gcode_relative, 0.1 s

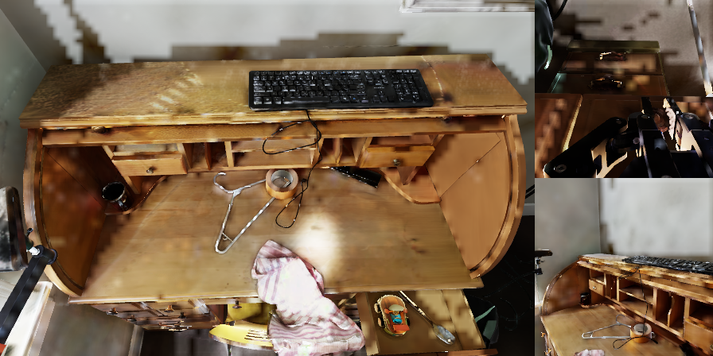R 233 -377 60, 35 0 -94, -7 100 -3, 18. Camera 221 21 1082, 57 1 -82, 3 -100 0

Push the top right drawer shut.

G91 G1 X13.9 Y0.9 Z-0.1 A0.7 B-0.4 C0.1 S18.2
